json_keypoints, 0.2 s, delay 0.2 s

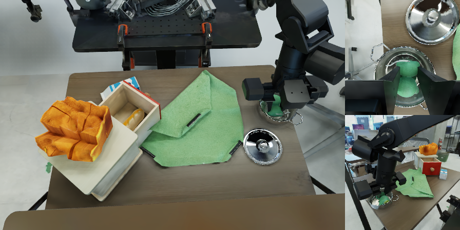R 484 311 27, 31 8 -95, 0 -100 -8, 24. Camera 776 36 563, -45 0 -89, 0 100 0
{"arm": {"points": [446.9, 301.4, 140.4, 483.5, 333.0, 28.4, 483.7, 289.2, 24.8]}}

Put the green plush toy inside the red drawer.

{"arm": {"points": [444.8, 299.8, 156.1, 483.1, 327.7, 44.6, 483.3, 294.4, 41.4]}}
